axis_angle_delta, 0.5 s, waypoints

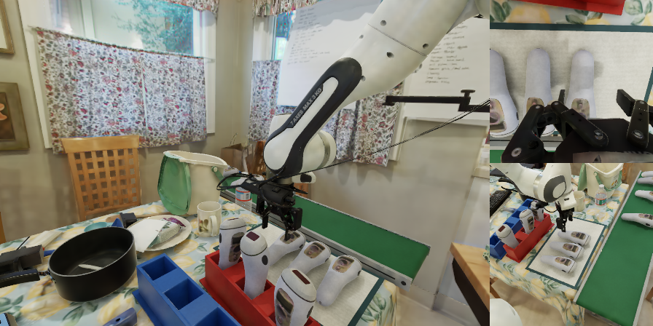R 613 -87 89, 1 0 -100, 94 -34 1, 75. Camera 456 521 471, 39 -88 -27, -91 -41 4

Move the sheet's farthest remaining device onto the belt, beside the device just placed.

position: -1.5 -0.7 0.6; rotation: -0.15 0.64 -0.76 1.4; gripper: 7.5
